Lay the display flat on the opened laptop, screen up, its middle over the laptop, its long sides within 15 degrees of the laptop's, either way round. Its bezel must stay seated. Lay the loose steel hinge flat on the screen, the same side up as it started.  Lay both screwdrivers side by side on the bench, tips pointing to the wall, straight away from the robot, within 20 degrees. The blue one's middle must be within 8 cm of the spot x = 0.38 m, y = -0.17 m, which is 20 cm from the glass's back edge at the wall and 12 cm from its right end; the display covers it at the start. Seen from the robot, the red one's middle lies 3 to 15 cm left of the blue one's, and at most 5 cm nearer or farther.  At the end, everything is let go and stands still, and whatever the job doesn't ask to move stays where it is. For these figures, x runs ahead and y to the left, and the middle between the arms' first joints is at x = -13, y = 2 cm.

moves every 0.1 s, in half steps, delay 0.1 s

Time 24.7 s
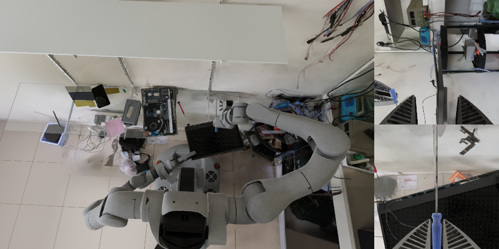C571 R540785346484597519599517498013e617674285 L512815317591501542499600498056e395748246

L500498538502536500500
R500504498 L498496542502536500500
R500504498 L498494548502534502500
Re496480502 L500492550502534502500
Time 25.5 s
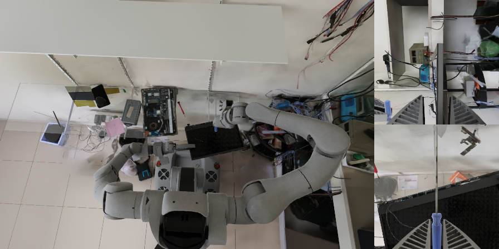C571 R539786346484597518599517498013e616672286 L513815325600502508498600499017e402746279

L498498506500500500483
L498498506502500500490
L498496506502498498490
L500498502500500498490
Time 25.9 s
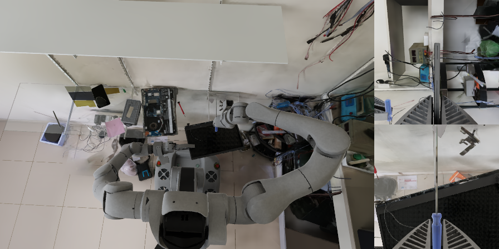C571 R540786346484597518599517498013e616671286 L513815325600502509498600499010e401745280

L502484502
L500470504e479494485
L500448500e460484470
L501438486
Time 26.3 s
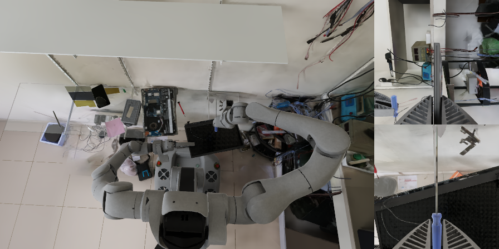C571 R540786346484597518599517498013e616671286 L513809327600502509498600500010e398743277

L501456486
L484474495500484500490
L468478502500468500490
Re498488502 L458486494498464500490
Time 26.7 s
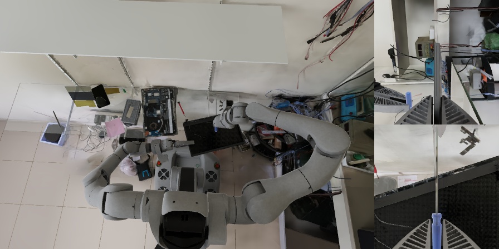C571 R540786346484597518599517498013e616671286 L509800330598501521499600501010e390740268

Re496486502 L457502484496464500490
R500496504 L455502490498462500490
L456502492496462500490
L456502494496462500490
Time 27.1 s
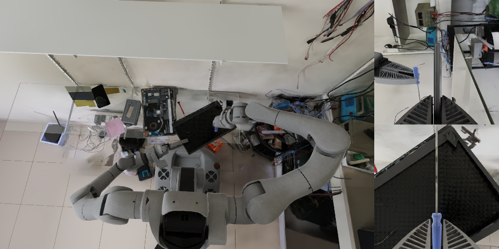C571 R539786346484597518599517498013e615670286 L499799332589502546497600501010e383736250

L456502494498462500490
L456504496498462500490
L456504498498462498490
L454502500498462498490
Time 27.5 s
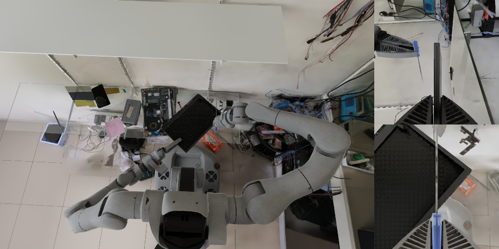C571 R540786346484597518599517498013e615670286 L488799333573502568496600501010e383735237

L454502502498462498490
R500530500 L456504502498462498490
R500560500 L460506502498464498490
R502560494 L474502501500476500490
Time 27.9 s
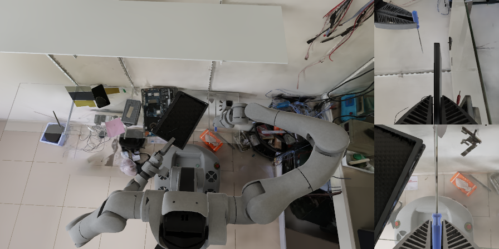C571 R539790347484597519598517498013e615671287 L478800335553502585497600499010e387738225

R502560492 L472502501500474500490
R502568496 L462502504500466500490
R504572494 L458506504500462500490
R504566492e498544508 L458506504500462500490
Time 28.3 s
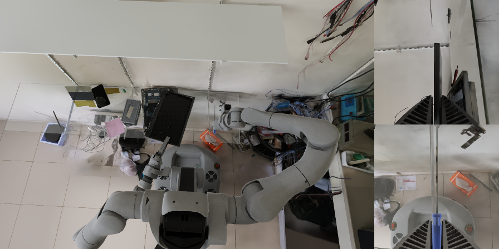C571 R539802347484597519598517498013e614677290 L469800337533502594496600499010e395742216

R502556492e498542506 L458512504500462500490
R504548490 L462516504500464500490
R502530496 L478508503502478498490
R498522498 L496508502502492498490
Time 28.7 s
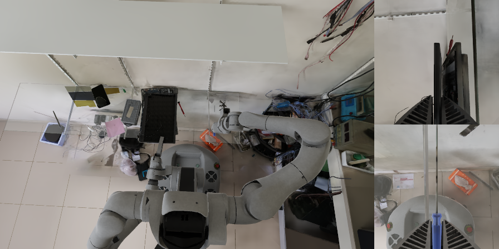C571 R540811346484597518599517497013e613682292 L460803337511502599496600498010e405747210

R498520500 L504518500
R498518500 L506520500
R500512500 L508512500
R500508500 L508514498
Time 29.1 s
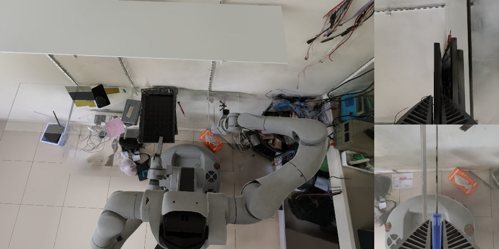C571 R540813345484597518599517497013e612684293 L459805338510501599496600499010e408749211

R498506500 L508516498
R498506500 L508516498
R500506500 L508516498e514506497
R500504502 L506516496e514506497
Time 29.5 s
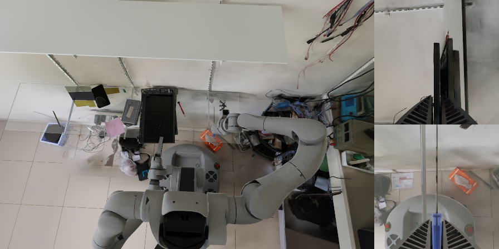C571 R540814345484597518599517497013e612684293 L460808338510501599496600499010e409750211

R500504500 L506516496
R498504500 L506514496
R498504500 L506508498
L506504498
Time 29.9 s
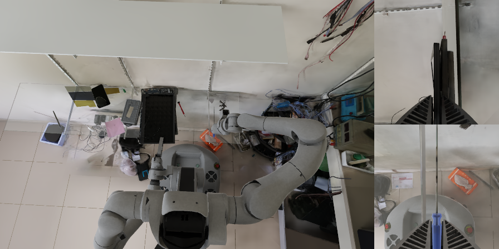C571 R540815345484597518599517497013e612684293 L460809338510501599496600499010e410751211

L506504498
L506504498
L506504498
hold
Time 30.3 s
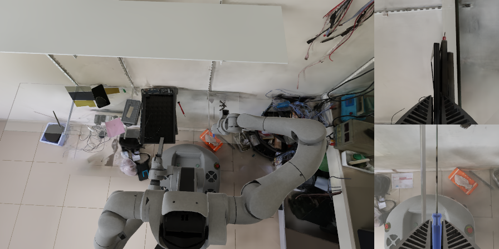C571 R540815345484597518599517498013e612684293 L460809338510501599497600499010e410751211

hold
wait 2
R500500500500500500514 L498500500500500500522
R500500500500500500514 L498498500500500500522
R502488498500500500512 L497496480500500500518
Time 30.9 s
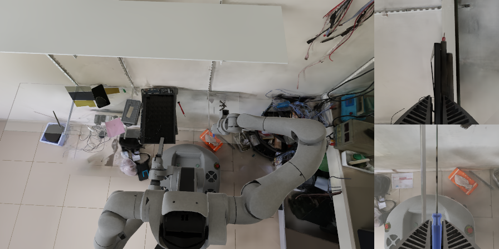C571 R540815346484597518599517498023e612684293 L460810338510502599497600499028e410750210

R504476496 L496496460
R506456496 L493496440
R506444496 L492498428
R504444500 L493498434
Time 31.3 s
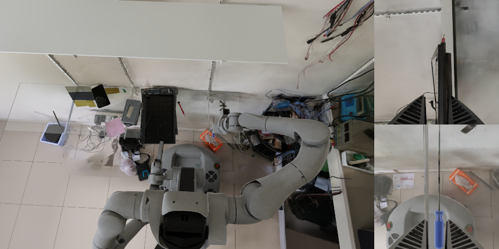C571 R540808345484597518598517498025e613682291 L460809327510501599497600499030e409747206

R511466529506514494540 L480496453
R519484559509526490540e489508517 L468492468e491474472
R512496541506520492535e489508517 L477490485e497482476
R516506533504522492517 L483488483
